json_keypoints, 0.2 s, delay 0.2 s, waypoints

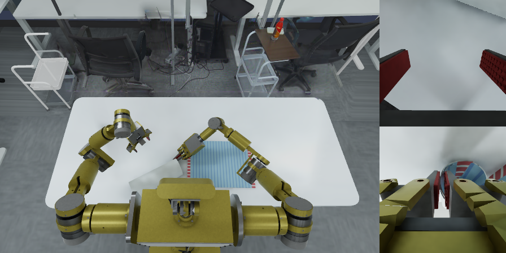R 392 63 32, -38 69 -61, -88 -48 0, 6. L 409 245 191, 7 -6 -100, -73 67 -9, 83. Camera -111 -1 1320, 49 -1 -87, 1 -100 2
{"right": {"points": [437.8, -19.9, 105.4, 403.0, 69.4, 32.0, 380.3, 56.8, 32.1]}, "left": {"points": [401.3, 252.6, 310.3, 371.4, 279.6, 186.1, 446.8, 210.1, 195.6]}}

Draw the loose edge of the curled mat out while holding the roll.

{"right": {"points": [436.8, -18.1, 108.7, 400.5, 69.0, 33.8, 383.0, 59.5, 33.9]}, "left": {"points": [401.5, 252.4, 309.8, 371.6, 279.7, 185.6, 446.9, 210.0, 194.9]}}
